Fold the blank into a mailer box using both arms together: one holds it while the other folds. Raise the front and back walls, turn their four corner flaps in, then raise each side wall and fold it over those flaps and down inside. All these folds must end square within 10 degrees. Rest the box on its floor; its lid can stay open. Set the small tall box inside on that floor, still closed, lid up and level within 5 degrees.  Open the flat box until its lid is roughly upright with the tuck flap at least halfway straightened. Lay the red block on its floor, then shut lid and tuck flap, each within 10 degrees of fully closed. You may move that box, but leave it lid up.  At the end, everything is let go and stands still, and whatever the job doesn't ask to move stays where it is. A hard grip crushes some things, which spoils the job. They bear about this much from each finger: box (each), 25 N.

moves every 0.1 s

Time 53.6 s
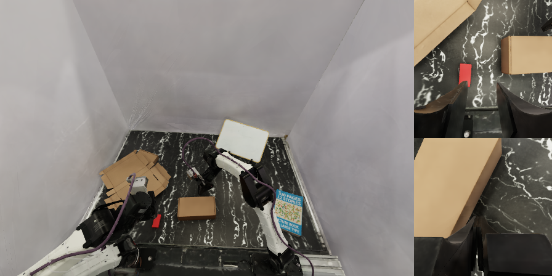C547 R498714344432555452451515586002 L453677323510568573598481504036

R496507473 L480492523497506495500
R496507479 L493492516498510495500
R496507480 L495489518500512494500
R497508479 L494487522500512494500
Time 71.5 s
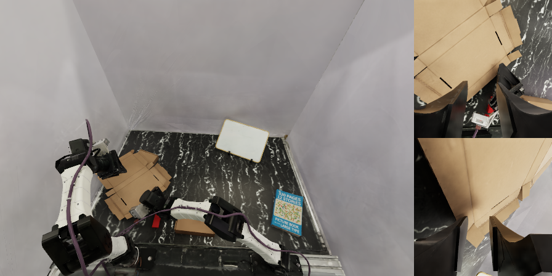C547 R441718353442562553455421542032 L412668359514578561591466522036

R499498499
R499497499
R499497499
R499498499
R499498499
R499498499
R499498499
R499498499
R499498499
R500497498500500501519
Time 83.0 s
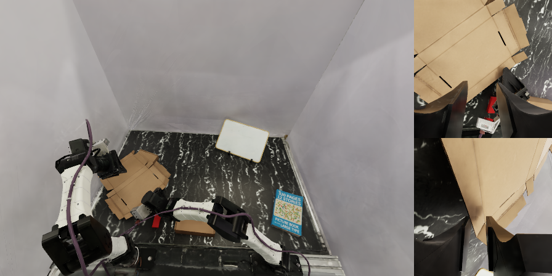C547 R444714351441560553456420542023 L412668359514578561591466522036

R492513505
R494519505
R496522504
R497524504
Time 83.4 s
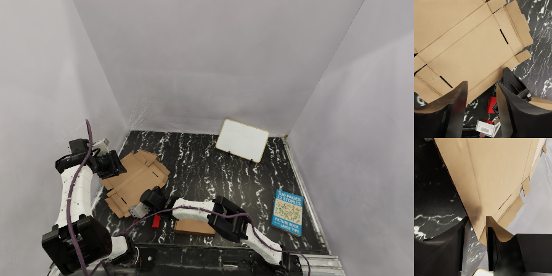C547 R442712351440559554457420541023 L412668359514578561591466522036

R498525504499499497500
R498525504
R498525504499499497500
R499523503
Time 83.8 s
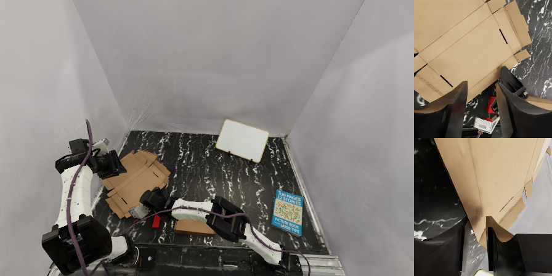C547 R442716352441561553455421542023 L412668359514578561591466522036

R500515503
R499503503
R497495503
R497493501
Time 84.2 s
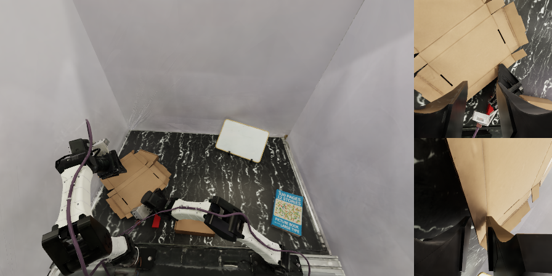C547 R443719352442563552454422542023 L412668359514578561591466522036

R497495500
R498497499
R499497499
R500498499
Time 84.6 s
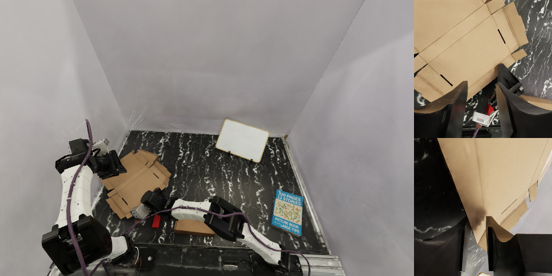C547 R442719353441562553455421542023 L412668359514578561591466522036

hold
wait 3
R501500498499500500483
R501502498499499499483
R502501497497497497489
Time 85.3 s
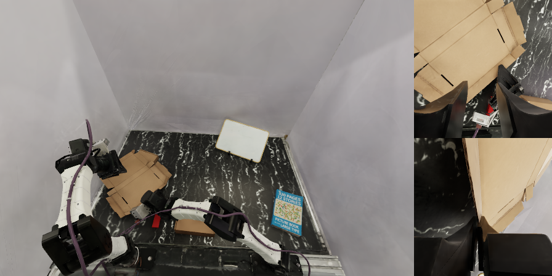C547 R442719352441562552455421542002 L412668359514578561591466522036

R503500497496495495500
R507495498494494493500
R511488499493493491500
R519482500493494492500 L500500501
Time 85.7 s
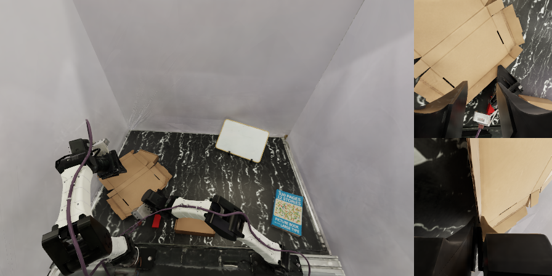C547 R443720352442567546449426543002 L412668359514578561591466522036

R525477499493496492500 L500499502501500499500
R531477498494497493500 L499501502502498498500
R536483496494498493500 L498502502504496496500
R540493494494499491500 L496508499507492492508
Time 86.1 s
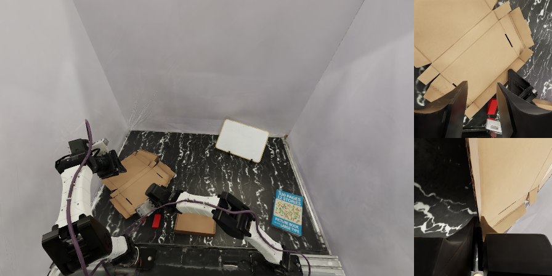C547 R448714352443571542446429545002 L411668359514577562591465522036

R541499494494499491500 L495514495509488488508
R541501495494500491500 L494517493511485485506
R542500494494500491500 L494516494513483484500
R540498495495500492500 L494516496515483484500
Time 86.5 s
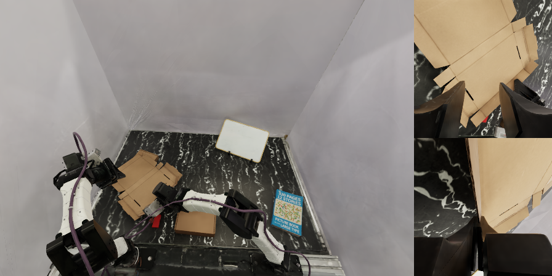C547 R459714350448576538441436549002 L407674355513572568582454534043

R540498495495500492500 L494516497516482483500
R540500495495499492500 L493515498516483483500
R541502495494499492500 L492513498516483484500
R541505495494499492500 L492513498516483485500
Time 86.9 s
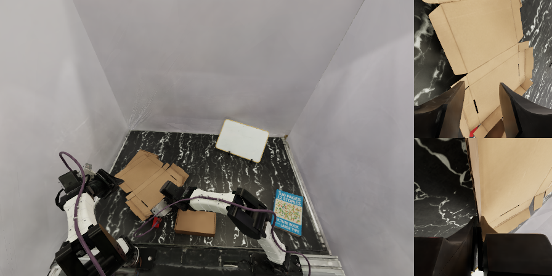C547 R469714349452581535438441551002 L402682351508563578562436545043

R540505494494500492500 L492514497517483485500
R534504494495500493500 L492515498516485487500
R529503494495500494500 L491516500515486489500
R521502494496499495500 L494517505512491493500
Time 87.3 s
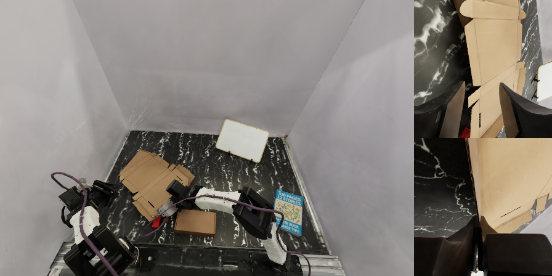C547 R476715348455583532436445553002 L399690348501554584544424548043

R516502495497499496500 L496516508509495496500
R514502495497499496500 L497514509507498498500
R513502495498500496500 L497510507506499499500
R512501495498500496500 L500509506505500499500
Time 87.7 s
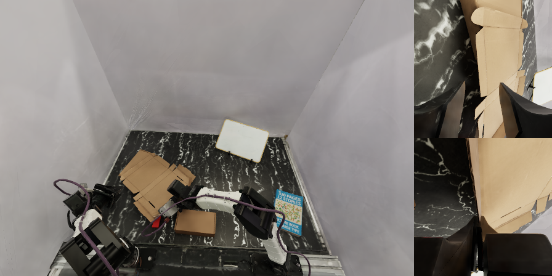C547 R477715348455584531436445554002 L397695349499551586539421547043

R512501496498500496500 L501508505503501499500
R511501496498500497500 L503509504
R508501498 L504509502
R505502499 L505510502
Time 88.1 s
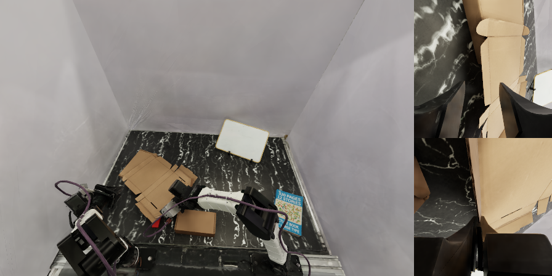C547 R480715347457585530434447554002 L396697350498550587539420547043

R502501500 L506510502
R500501500 L506509502
L506507502501502498500
L506505502
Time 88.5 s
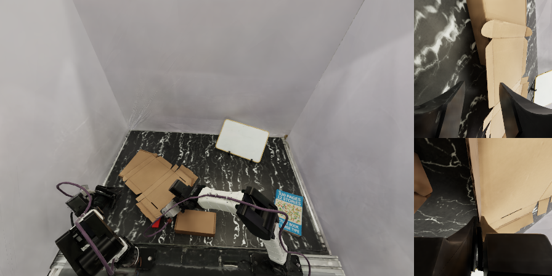C547 R480715347458585530434448555002 L396700350498550587538420547043

L506503501
L507502501
L507501501
L507501501
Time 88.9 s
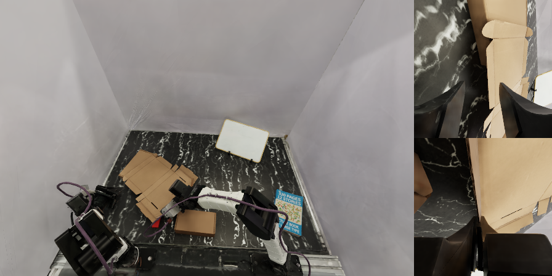C547 R480715347457585530434448555002 L396700350498550587538420547043

L507502501
L506502500
L503501500
hold
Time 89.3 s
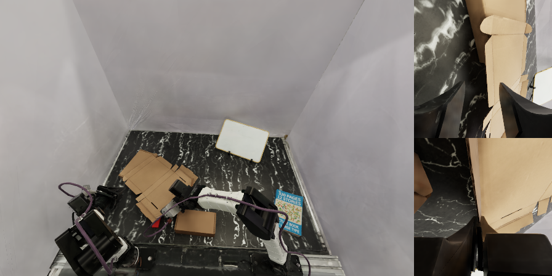C547 R480715347457585530434448555002 L398701350501549587538419545043

hold
hold
hold
L500501501500498501500
L500503502501496502500
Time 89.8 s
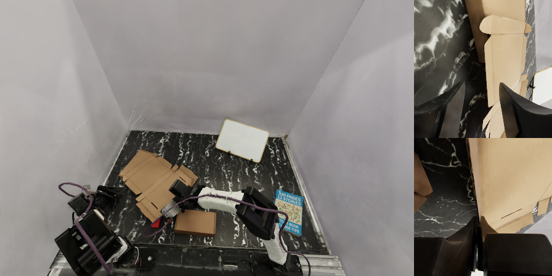C547 R480715347457585530434448555002 L398701351501549587538419545043

L506508504500495502500
L509511505500494502500
L509510510500494502500
L505506513500493503500
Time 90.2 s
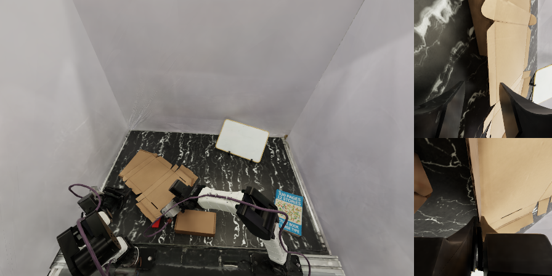C547 R480715347457585530434448555002 L404704351502549587536419545043

L498502512500493503500
L495501512500493503500
L495501511500493503500
L498502510499495503500
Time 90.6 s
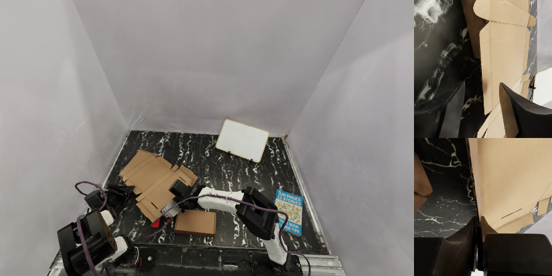C547 R480715347457585530434448555002 L408705355501549587536419545043

L498502508499495502500
L496501507499495502500
L495501507499495502500
L497500508500496503500
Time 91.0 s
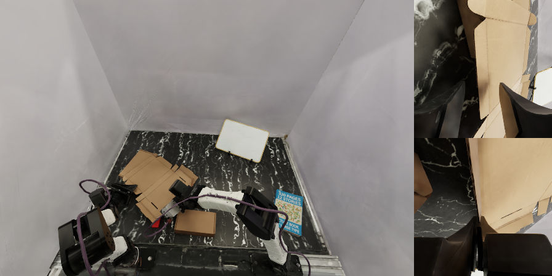C547 R480715347457585530434448555002 L410706357502550587536419546043

L495499507500496503500
L493498506500496503500
L492498504500496503500
L492498504500496503500
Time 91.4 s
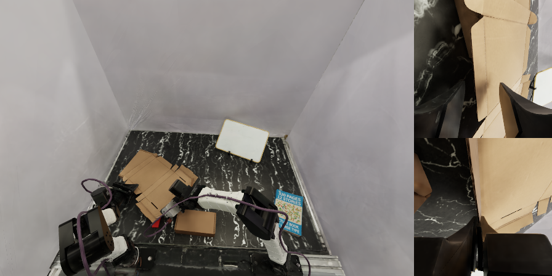C547 R480715347457585530434448555002 L411706358502550587536419546043

L492498504500496503500
L491498503500496503500
L491498503500496503500
L491498503500496503500
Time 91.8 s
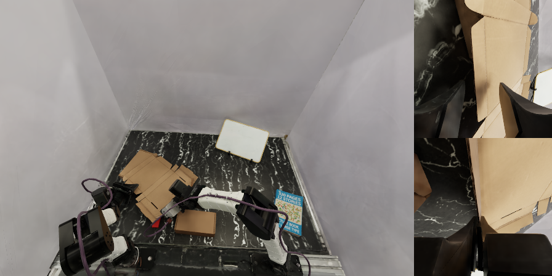C547 R480715347457585530434448555002 L410706358500550586536419547043

L492497503501497503500
L494497503501498502500
L496496503
L497497502
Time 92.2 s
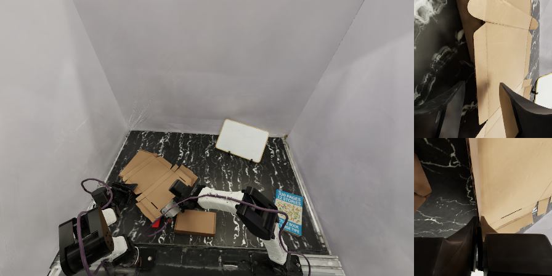C547 R480715347457585530434448555002 L409706358498550586536420547043

L498497502
L499498502
L499498501
hold
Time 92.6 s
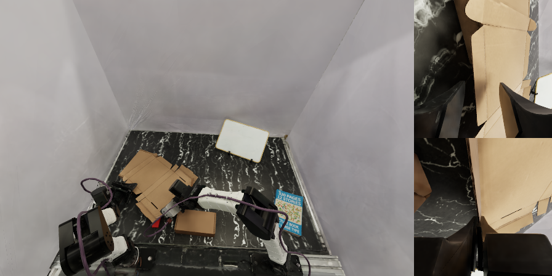C547 R480715347457585530434448555002 L409705359497550587537420547043

hold
hold
L500500500500500500462
L500500500500500500462
L500500500500500500474
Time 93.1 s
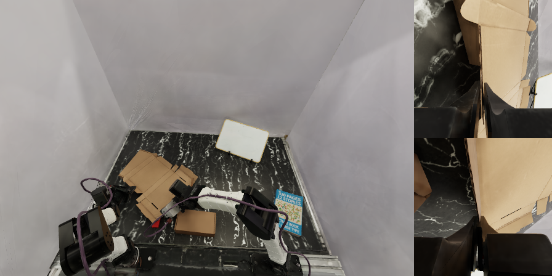C547 R480715347457585530434448554002 L408705359497549587537420547002

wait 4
R500501499
R501501499500500499500 L501501499
R502502498499499498500 L501500499499500499500
R502502498498499497500 L501499498
R504502498496500495500 L503495501
R506502499495501494500 L504491503499502500500
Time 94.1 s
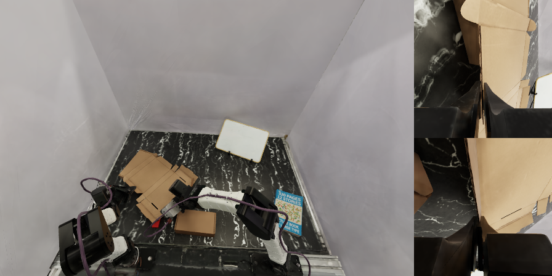C547 R480714347458586529434449555002 L409705359497550587537420547002

R511502498494506493500 L512489514499507501500
R516504496493511492500 L519489523499512501500
R521507494493516492500 L528495530497516501500
R523508493493519492500 L532501531496518501500
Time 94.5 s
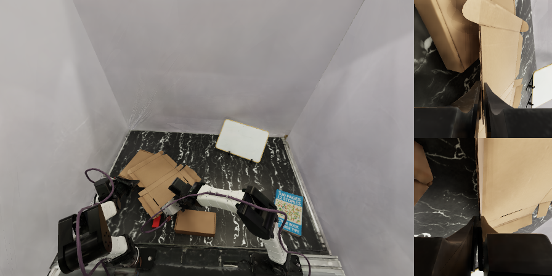C547 R484714346464589528438454563002 L414701367506549587542420542002

R520507493495517493500 L528503525496516501500
R519507492495517493500 L529503524497517502500
R518507492495518493500 L530503525498518502500
R518507494495517493500 L529502523498517502500
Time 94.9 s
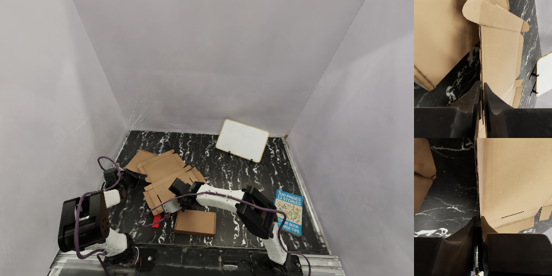C547 R488715344469591529446459573002 L422701375517552584549421538002

R519508494494517493500 L532503524499518502500
R520508493493517493500 L535504523499518502500
R518507493493515494500 L532505521499517502500
R517507493492516495500 L535506521499517502500
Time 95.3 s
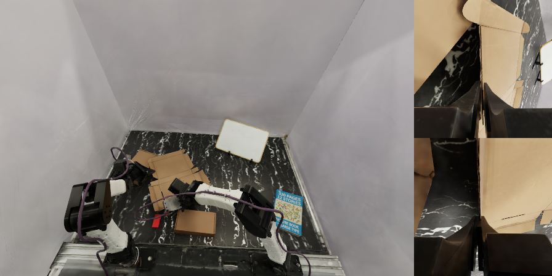C547 R492717342476593528458465584002 L433703384531553579556423530002

R516507494491516496500 L536506521499518502500
R515506495491515496500 L533506518499517502500
R515506495490514498500 L536508518499518502500
R514506494488514501500 L538511516499518501500
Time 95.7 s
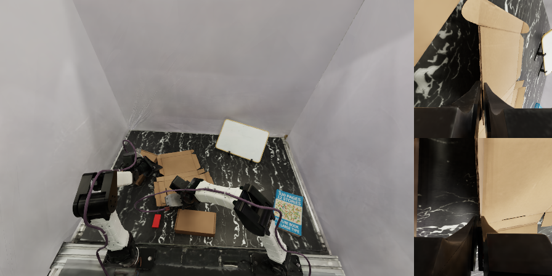C547 R495718342480595525471469591002 L442704391540554574561424522002

R512505494489512501500 L535511513499517501500
R513504493487512504500 L538513513498517501500
R513503492486512506500 L540514512498518501500
R511501492487510507500 L536513510498517501500
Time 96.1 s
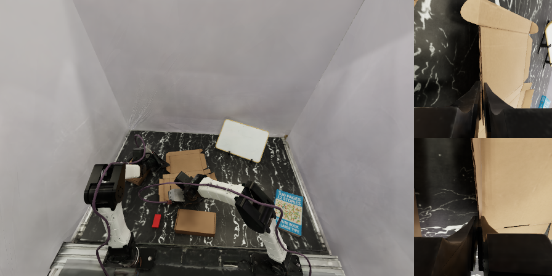C547 R498719342477595519483477596003 L453708398549555568565425513002

R515500492487510509500 L539514509498516501500
R515496492487508511500 L536512506498514501500
R514494492488507512500 L535511507499513502500
R514493493488506512500 L531509505499511502500
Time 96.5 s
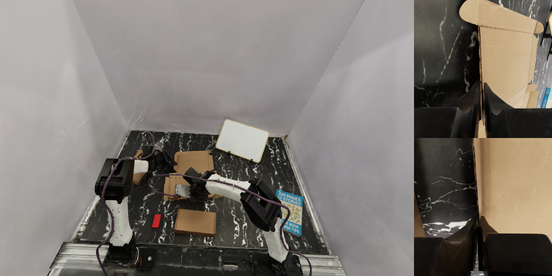C547 R503721341470595512494486599003 L464711402556556561567426506002

R511493494490504512500 L525508503499510502500
R509493494491503511500 L520507501499508502500
R507493494492502510500 L517507500499507501500
R505493493493501508500 L514506498499506501500
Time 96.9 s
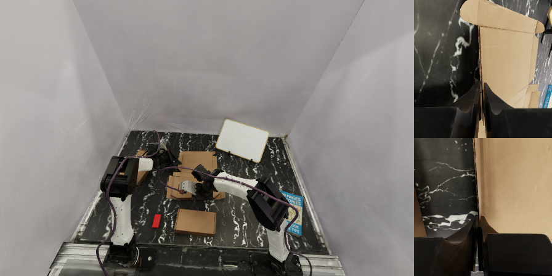C547 R506721341461592507500492600003 L469712404559556558568426503002

R505493494491501510500 L513506498499505501500
R505492494488500512500 L513506498499505501500
R504492494490500510500 L511505498500505501500
R502492495489499510500 L508505497500504501500
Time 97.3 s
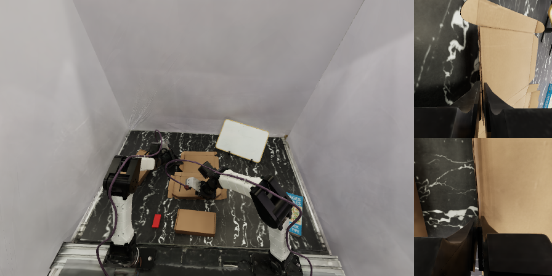C547 R508721341453588501504501600003 L472713404560556557568426502002

R500492494489498510500 L506505495499503501500
R499492495489498510500 L505505495499503501500
R500494496490499509500 L505505495499503501500
R499495495492498506500 L505505495499503501500
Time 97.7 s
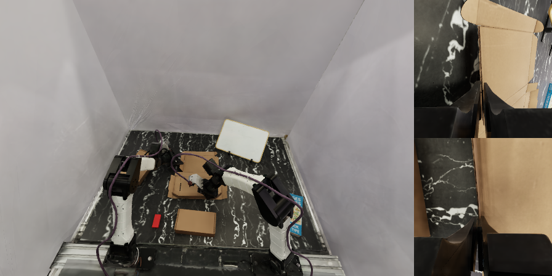C547 R508720342445584495505508600003 L472713404560556557568426501002

R499497495494498504500 L505505495499503501500
R499498495495498503500 L504504496499503501500
R498498496496498502500 L503503496
R498498497497498501500 L502501497
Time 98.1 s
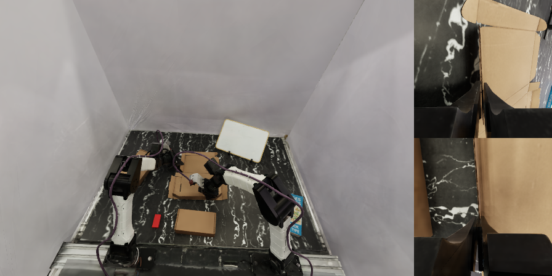C547 R508719341443582493504511599003 L473714404560557556569427500002

R498499496498498501500 L502501497
R498499497 L501500498
R499499497
R499500498
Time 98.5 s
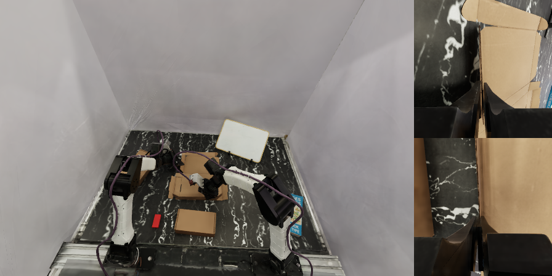C547 R508719341443581492503512599002 L473714403561557555569427500002

hold
hold
hold
hold
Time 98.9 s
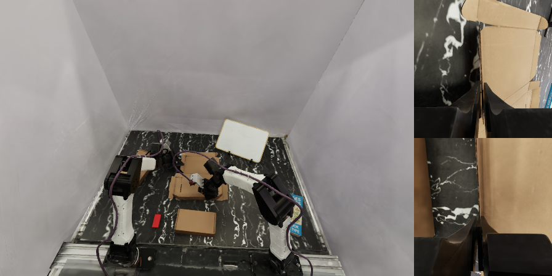C547 R508719340443581491503513599002 L473714403561557555569427500002

hold
hold
R501500499499500499520
R502500497499500499520
R502492497499500499515
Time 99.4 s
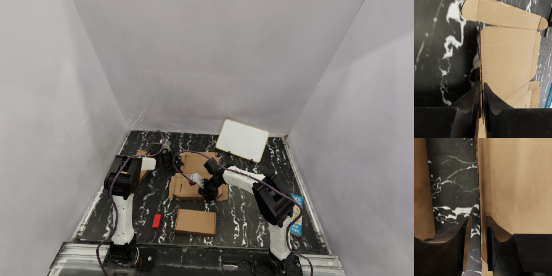C547 R508719340443582490503514599021 L473714403561557555569427500002

R502483497
R498465504501500502500
R492449511504499506500
R487447522509500512500
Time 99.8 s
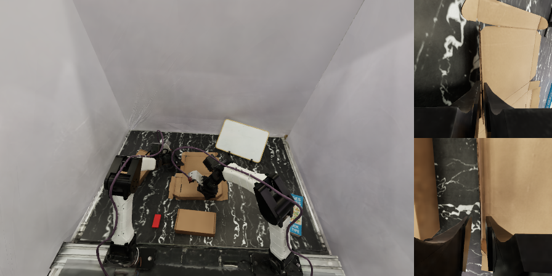C547 R506713342442581490502513599022 L473714403561557555569427500002

R486451530512500517500
R486465534512501521500
R481474541514501524500
R475484539513501526540
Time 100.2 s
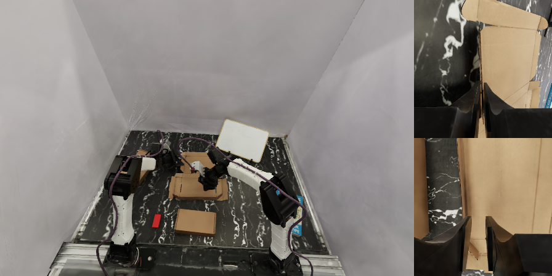C547 R503706352430571498503505600027 L473714403561557555569427500002

R473494532511500527540
R475510519507499523531
R476521511503499520505
R481528506501500516500
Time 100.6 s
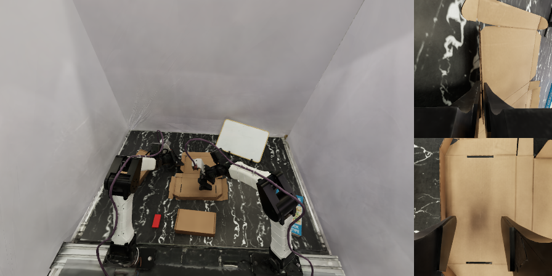C547 R498708357419558502502499600063 L473714403561557555569427500002

R485528504501500513500
R489517503502501510500
R492511504503501508500
R495509503503501506500
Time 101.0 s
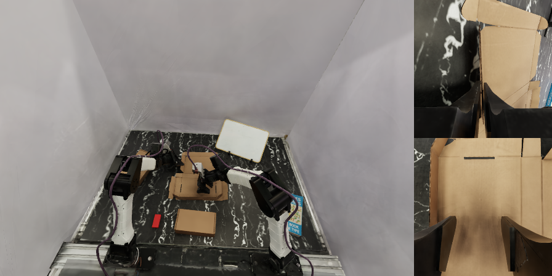C547 R494717358414551502502499600064 L473714403561557555569427500002

R498511501502501504500
R500512499
R501511498
R502510497
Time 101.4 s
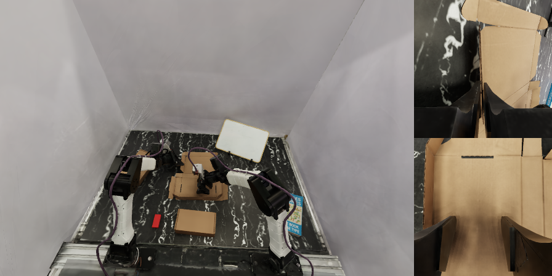C547 R494720358413550503502498600064 L473714403561557555569427500002

R502510497
R503512496
R503510497
R503508497499501501500
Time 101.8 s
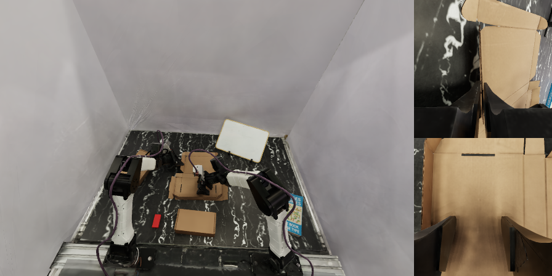C547 R494721358413549503502497600064 L473714403561557555569427500002

R504510496
R504510496
R504510496
R504510496
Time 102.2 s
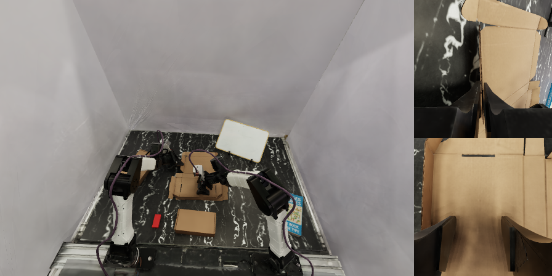C547 R494721358413548503501497600064 L473714403561557555569427500002

R505510496
R505509496497502499500
R505509496497502498500
R504509496497502497500
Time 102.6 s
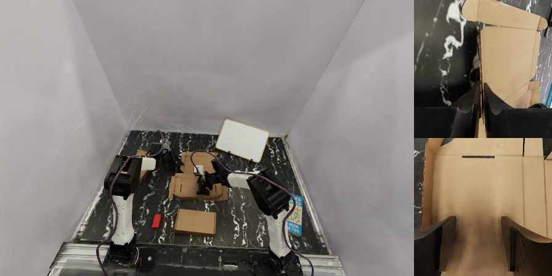C547 R494721358411546503502497600064 L473714403561557555569427500002

R504509496497501497500
R504509496498501497500
R504508496498501497500
R504508496498501497500
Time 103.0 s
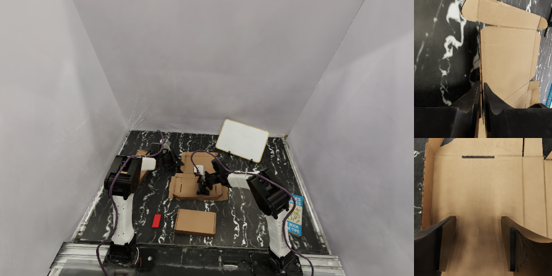C547 R494721358411546503502497600064 L473714403561557555569427500002

R504508497498501496500
R505508497498501496500
R505508497498501496500
R505508497498501496500
R504508497498501496500
R504509497498501497500 L501494501504502498500
R504508497498501497500 L502488501508504496500
R504509498498501497500 L502481498513507492500
R504509497498501497500 L503474495518510489500
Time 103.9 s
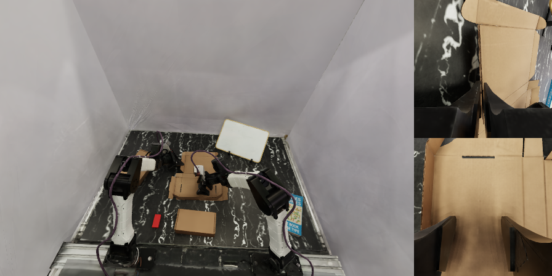C547 R494721358411546503502497600064 L473714403562555556568426497002

R504510498498501497500 L503468490523512488500
R504510498498501497500 L503463487525513489500
R504510498498501497500 L503458482527514492500
R504510498498501497500 L504455479528514495500
